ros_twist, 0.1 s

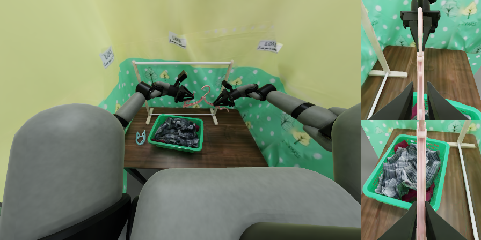R 548 -156 291, -6 85 -52, 100 7 0, 10. L 539 -11 351, 5 -94 -35, -100 -5 -1, 17. Base. Camera 63 58 661, 69 -1 -72, -1 -100 0

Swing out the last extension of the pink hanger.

right_twist: {linear: {x: 0.000, y: 0.000, z: 0.000}, angular: {x: 0.00, y: 0.00, z: 0.00}}
right_gripper: {position: 0.000}
left_twist: {linear: {x: 0.003, y: 0.002, z: -0.006}, angular: {x: 0.02, y: 0.02, z: 0.03}}
left_gripper: {position: 0.018}
cmd_vel: {linear: {x: 0.000, y: 0.000}, angular: {z: 0.00}}
